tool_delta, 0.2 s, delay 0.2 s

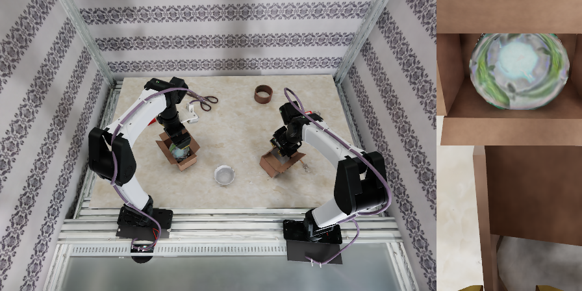R 211 830 465, -18 96 20, 57 27 -77, 21. L -180 764 487, -2 100 -1, 59 0 -81, 92. Camera 925, -2 87 50, 100 2 0

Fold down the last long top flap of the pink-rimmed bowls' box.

R503509487505502499506 L500500500500500500501
